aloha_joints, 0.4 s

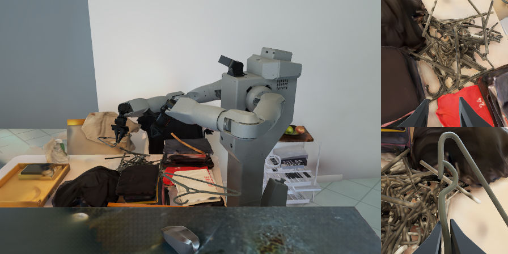R joints -54 -54 53 80 -29 -24 57, 717 -267 195, 33 64 -70, 93 -36 11, 10. L joints 95 49 -92 -114 131 44 -35, 567 9 323, 34 -49 -80, -64 -75 19, 32. Torso joints -343. Base. Head -6 64. Camera 980 1618 963, -34 -88 -34, -93 36 0
[1.650, 0.847, -1.608, -1.985, 2.281, 0.773, -0.607, 0.36, -0.938, -0.949, 0.933, 1.397, -0.500, -0.426, 0.997, 0.11, -0.343, 0.000, 0.000, 0.000, -0.103, 1.108]

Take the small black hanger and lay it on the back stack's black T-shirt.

[1.623, 0.847, -1.586, -1.939, 2.109, 0.860, -0.400, 0.36, -0.927, -0.993, 0.928, 1.543, -0.499, -0.471, 0.977, 0.00, -0.343, 0.000, 0.000, 0.000, -0.103, 1.109]
